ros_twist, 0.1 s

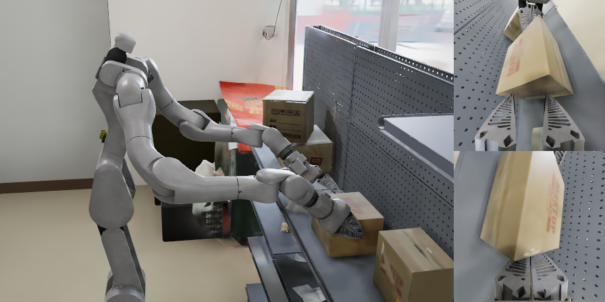R 554 -398 87, 75 17 -64, 62 16 77, 0. L 553 -166 73, 55 -60 -58, -73 -2 -68, 81. Base. Camera -42 -1731 875, 13 93 -34, 99 -13 0

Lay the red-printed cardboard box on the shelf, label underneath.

right_twist: {linear: {x: -0.018, y: -0.051, z: -0.031}, angular: {x: 0.04, y: 0.04, z: 0.07}}
right_gripper: {position: 0.000}
left_twist: {linear: {x: -0.005, y: 0.044, z: 0.034}, angular: {x: 0.00, y: -0.05, z: -0.05}}
left_gripper: {position: 0.080}
cmd_vel: {linear: {x: 0.000, y: 0.000}, angular: {z: 0.00}}
